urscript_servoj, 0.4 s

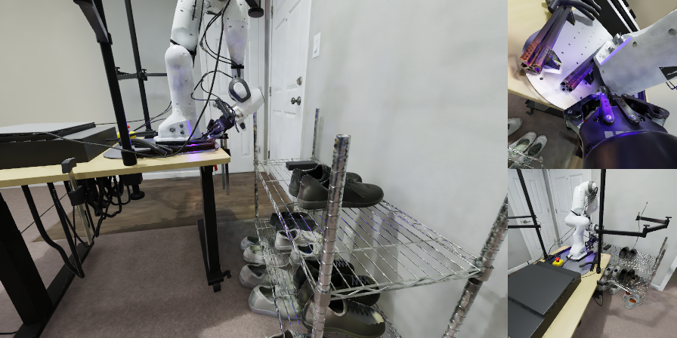R joints -4 18 -13 -162 1 124 -49, 78 -47 48, -80 19 -57, -22 79 57, 5. Camera -47 -1039 217, 34 88 -33, 93 -36 -1
servoj([-0.0658, 0.3185, -0.2194, -2.8231, 0.0128, 2.1692, -0.8604])
rq_move(240)

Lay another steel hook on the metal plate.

servoj([-0.0713, 0.3358, -0.2207, -2.8053, 0.0243, 2.1642, -0.8681])
rq_move(254)
